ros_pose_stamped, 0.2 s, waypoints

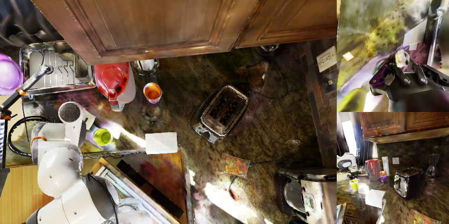R 184 498 29, -8 33 -94, 54 81 24, 49. Camera 306 18 1211, 14 12 -98, 64 -77 0
pose: {position: {x: 0.1840, y: 0.4978, z: 0.0292}, orientation: {x: -0.272, y: -0.947, z: -0.151, w: 0.086}}
gripper: {position: 0.0495}

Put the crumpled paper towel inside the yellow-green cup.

pose: {position: {x: 0.1841, y: 0.5072, z: 0.0255}, orientation: {x: -0.272, y: -0.946, z: -0.151, w: 0.087}}
gripper: {position: 0.0089}
